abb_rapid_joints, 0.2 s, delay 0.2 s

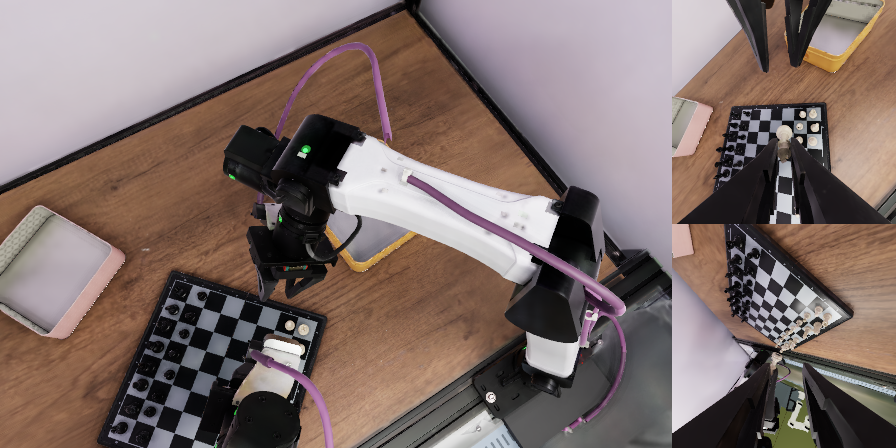R joints 32 116 108 -79 -36 47, 287 -8 174, -28 52 -81, -30 -84 -44, 32. L joints -59 69 48 -29 -20 -2, 217 59 160, 61 -33 -72, -68 -69 -25, 12. Camera 152 -9 750, 29 -19 -94, -52 -86 2
T_ROB_R: MoveAbsJ [32.0,116.3,108.3,-78.5,-35.9,46.6], vmax, fine, tool0;
T_ROB_R: g_MoveTo 32.1;
T_ROB_L: MoveAbsJ [-58.8,68.8,48.0,-29.3,-19.6,-1.6], vmax, fine, tool0;
T_ROB_L: g_MoveTo 11.9;

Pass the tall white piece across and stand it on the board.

T_ROB_R: MoveAbsJ [29.5,104.1,96.4,-73.9,-25.5,26.1], vmax, fine, tool0;
T_ROB_R: g_MoveTo 33.4;
T_ROB_L: MoveAbsJ [-56.8,81.6,61.8,-51.7,-6.4,-6.7], vmax, fine, tool0;
T_ROB_L: g_MoveTo 6.0;
